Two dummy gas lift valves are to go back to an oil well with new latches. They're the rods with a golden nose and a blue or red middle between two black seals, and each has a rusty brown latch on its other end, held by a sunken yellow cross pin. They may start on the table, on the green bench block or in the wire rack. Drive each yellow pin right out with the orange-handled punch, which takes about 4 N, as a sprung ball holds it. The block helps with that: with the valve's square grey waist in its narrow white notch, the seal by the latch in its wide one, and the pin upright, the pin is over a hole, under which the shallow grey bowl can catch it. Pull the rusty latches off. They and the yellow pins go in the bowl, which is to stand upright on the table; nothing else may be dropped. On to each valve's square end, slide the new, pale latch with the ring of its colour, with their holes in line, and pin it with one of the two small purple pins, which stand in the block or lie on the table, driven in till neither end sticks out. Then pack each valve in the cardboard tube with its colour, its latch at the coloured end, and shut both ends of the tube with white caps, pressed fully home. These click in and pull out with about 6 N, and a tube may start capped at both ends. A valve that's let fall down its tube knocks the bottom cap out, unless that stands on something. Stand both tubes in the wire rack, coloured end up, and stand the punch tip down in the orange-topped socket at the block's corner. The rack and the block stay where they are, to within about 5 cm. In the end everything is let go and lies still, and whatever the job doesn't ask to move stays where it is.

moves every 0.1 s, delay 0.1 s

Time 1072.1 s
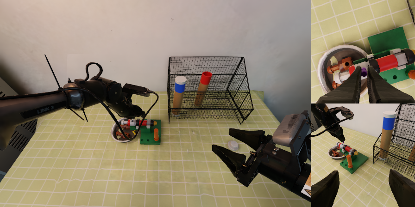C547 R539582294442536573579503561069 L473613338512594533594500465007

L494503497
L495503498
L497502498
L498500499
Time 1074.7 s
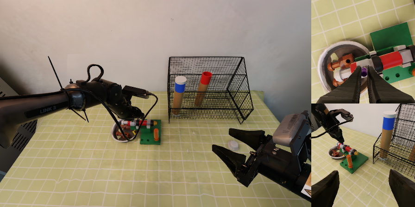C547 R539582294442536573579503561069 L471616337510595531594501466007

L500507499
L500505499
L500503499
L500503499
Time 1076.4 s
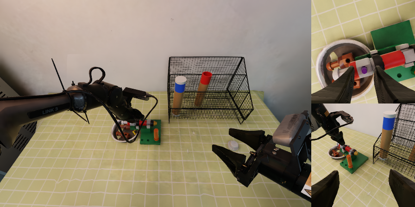C547 R539582294442536573579503561069 L471617336510595530594501465025

L502490497498522502500
L503493496497528503500
L504496496496533504500
L505499495495534504500
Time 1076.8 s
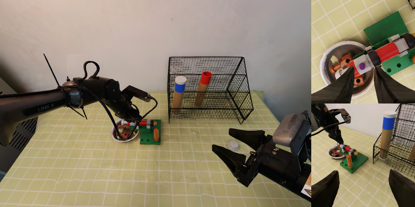C547 R539582294442536573579503561069 L471614335514596525583503444025

L504501494494534504500
L504501493494534504500
L503500494495528503500
L503500495496522502500
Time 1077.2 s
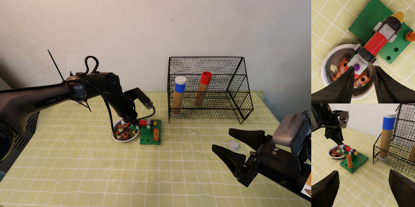C547 R539582294442536573579503561069 L472615334516598514555503417025

L502499497497512501500
L501498498498506500500
L501497499
L501497498
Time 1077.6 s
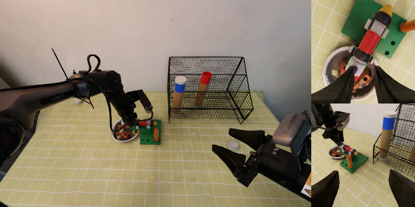C547 R539582294442536573579503561069 L473616334516598511542503409025

L501497499
L501497499
L501498499
hold
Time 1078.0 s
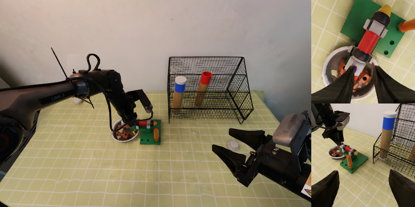C547 R539582294442536573579503561069 L473615333516598510542502409025

hold
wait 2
L499503501
L499506501
L500509501
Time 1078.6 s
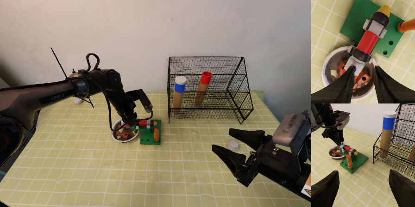C547 R539582294442536573579503561069 L473615333517598509542501409025

L500511500
L500511500501500498500
L499510500502500497500
L499508500504500493500
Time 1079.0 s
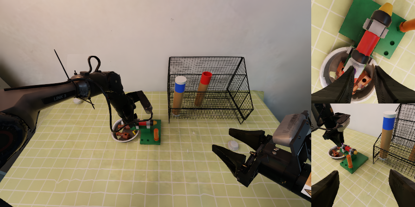C547 R539582294442536573579503561069 L473617333518598509542501409025

L499507500505500490500
L500504500506500489500
L500502500507500490500
L500501499505500494500
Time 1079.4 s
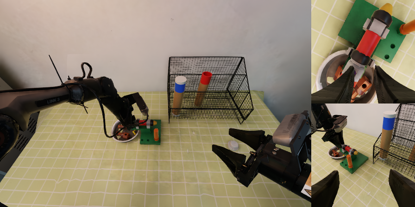C547 R539582294442536573579503561069 L473620333528595513542500409025

L500501499503499497500
hold
hold
hold
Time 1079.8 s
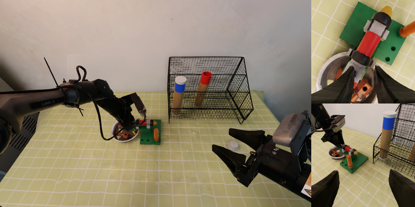C547 R539582294442536573579503561069 L473620334532594515542501409025

L499501499
hold
hold
hold
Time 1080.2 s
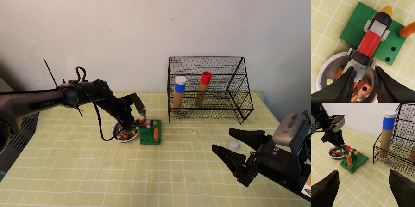C547 R539582294442536573579503561069 L473620333532593516543501410025

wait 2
L499493499
L499485498
L499481498
L500479499
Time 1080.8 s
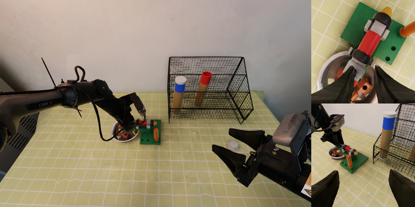C547 R539582294442536573579503561069 L472618333532593516543501410025

L501483501
L501489502
L501492502
L501493502
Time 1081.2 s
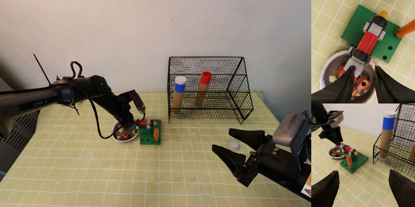C547 R539582294442536573579503561069 L472615333532594516543501410025

L501493502
L501493502
L501495502
L500497501
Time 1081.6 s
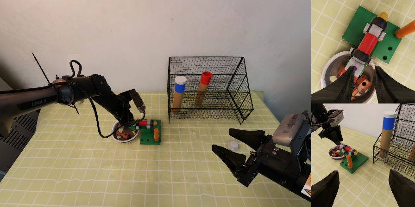C547 R539582294442536573579503561069 L472614333532593516543501410025

hold
hold
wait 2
R497494514500503500500
R494488528500505500500
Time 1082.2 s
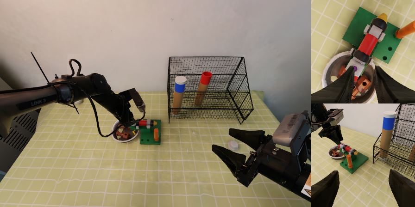C547 R539582294442537573579503561069 L472614333532593516543501410025

R492482551500510501500
R492477568501513503500
R497483578501515503495
R502490582502516503495
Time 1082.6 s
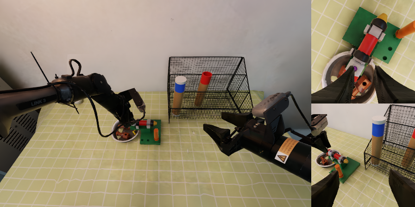C547 R537579310451539578585504552068 L472614333532593516543501410025

R511500581502517501495
R517506580502518500500
R524513576502519499500
R530517573502520498500
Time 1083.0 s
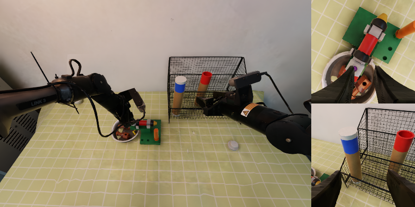C547 R539582337465541584593504536063 L472614333532593516543501410025

R531518561502517497500
R531517552501515496500
R525512537501511497500
R519508527502508498500
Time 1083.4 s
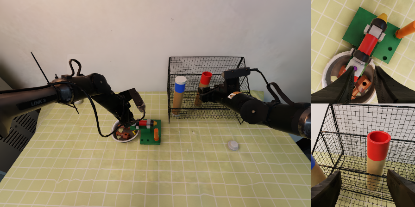C547 R548590355482543589598501519063 L472614333532593516543501410025

R513502516502506500500
R507498509502503500500
R505495506
R504495505
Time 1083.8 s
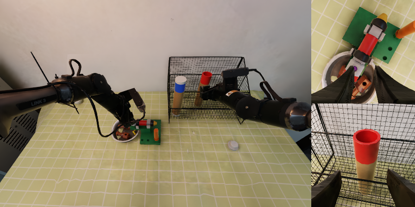C547 R551593360487543589599500515063 L472614333532593516543501410025

R504495504
R503496504
R503497503
R502498502
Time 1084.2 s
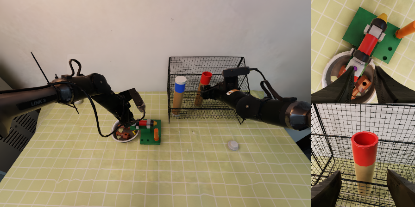C547 R552592360487542590599500514063 L472614333532593516543501410025

R501499501
hold
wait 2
R498505511
R496510522
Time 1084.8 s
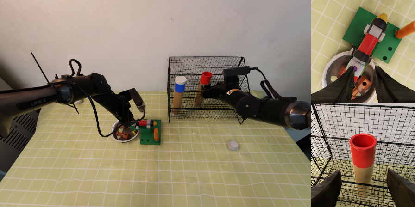C547 R552592361488542590599500513063 L472614333532593516543501410025

R495513528
R495512528
R495509522
R496506517
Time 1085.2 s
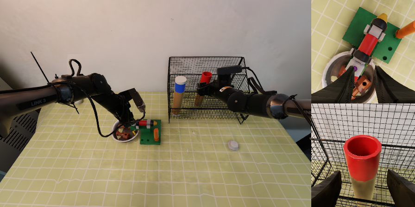C547 R551596370489542590599501512063 L472614333532593516543501410025

R497503509501499499484
R499500504501499499484
R499499501501499499493
hold
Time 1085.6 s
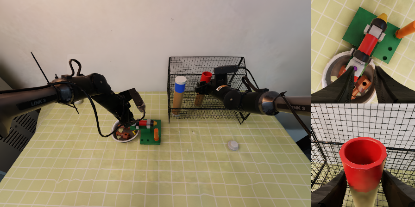C547 R551598373489542590599500512048 L472614333532593516543501410025

hold
hold
R499499499500499500460
R500499499500500500460
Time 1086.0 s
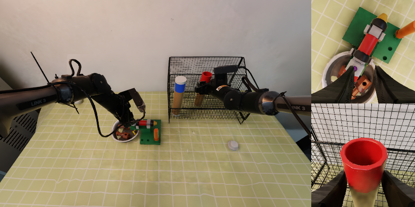C547 R551598373488542590599500513044 L472614333532593516543501410025

R500500500500500500460
R500500500500500500460
R500500499500500500460
hold
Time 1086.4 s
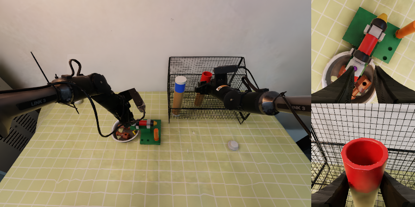C547 R551598373488542590599500513041 L472614333532593516543501410025

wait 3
R500488500 L518496503498496495510
R501477499 L535493505497491489510
R500466499501498501490 L560491502492484482521
R500459499502497502490 L577493498486480477517
R500454499500495502490 L585495492481477476525
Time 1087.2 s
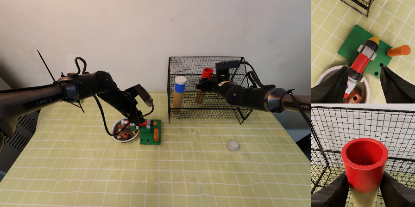C547 R551592373487541590599500514041 L484610334541590516551492414047

R499451498498493502490 L586496488477476476518
R498448497497494502490 L576496485476477479510
R498464497498496501490 L548498490483484486500
R499482497 L522501496491491493500
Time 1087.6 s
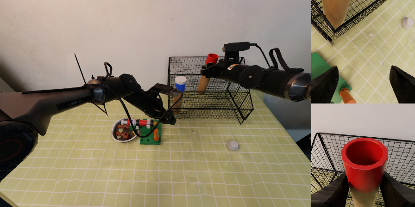C547 R551576373481541589598503519041 L510608329558581508564461433069

R499495498 L508503501497496498500
R499499498 L503504503499497499500
R500498499 L502504503
R500497499 L501505503
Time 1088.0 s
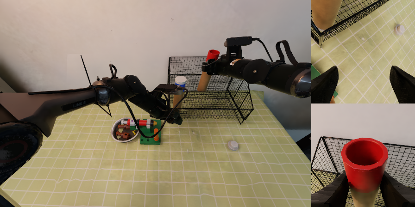C547 R550574373480542589598503521041 L514607328561579508565456438069

R500497499 L501505502
R500497499 L500503500
R500497500
R500498500
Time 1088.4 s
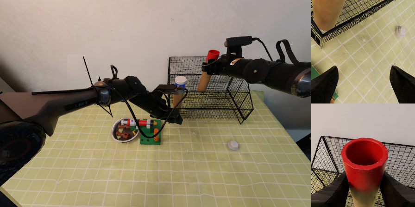C547 R550574373480542588598503521041 L514608329561579509566456439069

hold
hold
hold
hold
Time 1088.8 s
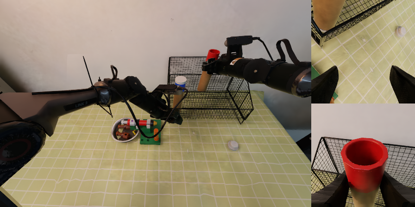C547 R550573373480542588598503521041 L514609329561579508566456439069

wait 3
R500485499
R501471499
R512464492504503501490
R523466485507506502490
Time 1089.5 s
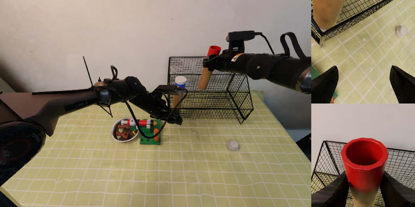C547 R551568373480542589598503521041 L514609328561579508566456439069

R541478473511509501490
R553489464514509499490
R555500457515507496490
R535502469510503496490
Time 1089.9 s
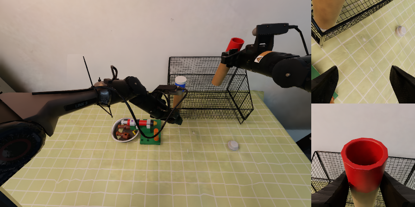C547 R565560363490530595599500511041 L514609328561579508566456439069

R530505465509500495490
R526518456506496493490
R527532445504495492490
R514547443497492494490
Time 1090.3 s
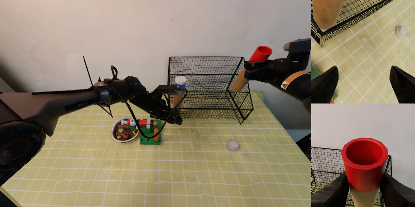C547 R578562349494521598599492508041 L514609328561579508566456439069

R504555444493490496490
R495560447488489501490
R489562450485489504490
R485556457484491507490
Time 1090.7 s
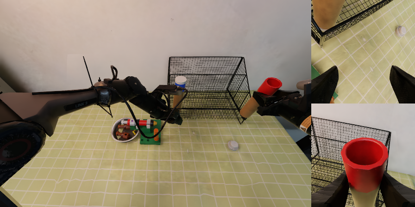C547 R582579330487529595598488517041 L514609328561579508566456439069

R485549464485492508490
R489540477489495506490
R492536487494497505490
R495530495497498503490
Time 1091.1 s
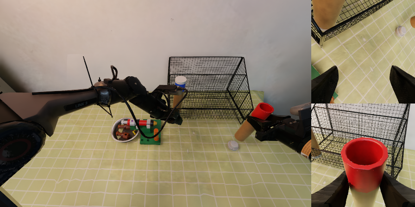C547 R578593319478541589597496526041 L514609328561579508566456439069

R497527498
R498517500
R499509500
R499505500
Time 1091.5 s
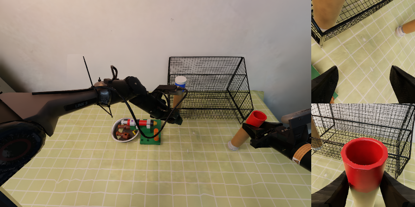C547 R577600318477542588596497527041 L514609328561579508566456439069

R498504500500500503490
R498504500500500503490
R498504500499501503490
R499504500
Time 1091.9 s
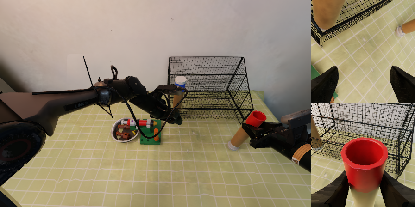C547 R577601319476542588596497527041 L514609328561579508566456439069

R499503500
R500502500
R500502499
hold
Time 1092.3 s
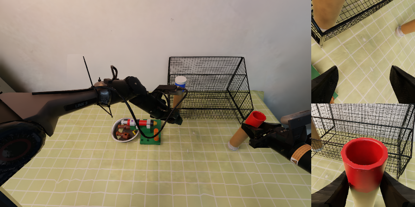C547 R577601319476541588597499526041 L514609328561579508566456439069

hold
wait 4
R501502499
R503505498
R503506496
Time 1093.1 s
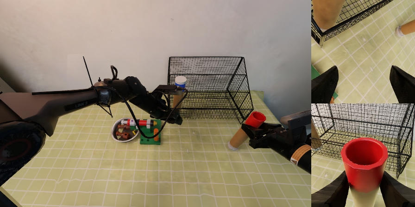C547 R577602318477542588597500526041 L514609328561579508566456439069

R501505495
R498503498
R495501500
R494500502
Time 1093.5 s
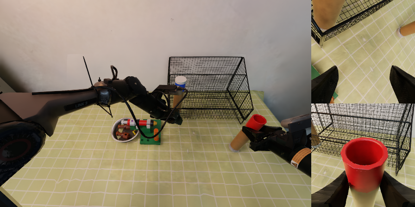C547 R578604317477543588597500525041 L514609328561579508566456439069

R496500502
R500500504
R503499506
R506500504
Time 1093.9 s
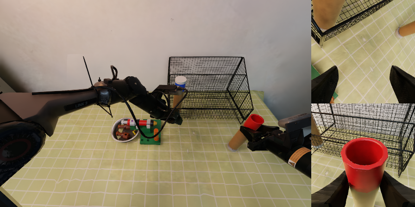C547 R576604318476542587596500526041 L514609328561579508566456439069

R509500502
R506499499
R502499497
R499502498
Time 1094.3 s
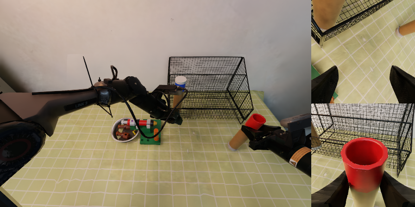C547 R578604318477542588597501525041 L514609328561579508566456439069

R498503499
R498503499
R499503499
R500503499
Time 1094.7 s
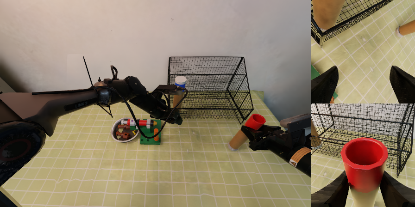C547 R578604318476541588597500526041 L514609328561579508566456439069

R500503499
R500503499
R500503499
R500502499
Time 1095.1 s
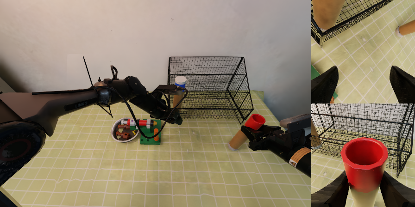C547 R577604318476541588597500526041 L514609328561579508566456439069

R500502499
R501502499
R501502499
hold
R501505499
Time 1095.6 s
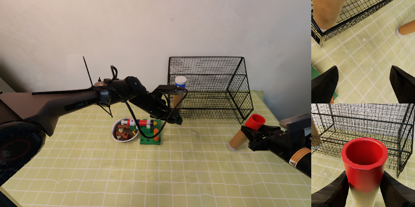C547 R577604318476541588596499526041 L514609328561579508566456439069

R501508498
R502510498
R502509499
R502507499
